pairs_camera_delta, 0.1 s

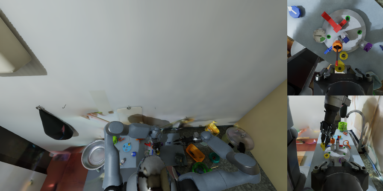R 299 463 1071, -86 35 37, 1 -72 70, 20. L 138 547 1066, 16 84 52, 77 -43 46, 30. Camera 1313, -1 -70 -72

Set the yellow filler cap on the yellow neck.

R: position x=+0 y=+0 z=+0 grip=+1 | L: position x=+6 y=+5 z=+11 rotation rx=+1.0 ry=+0.2 rz=+0.5 grip=-14
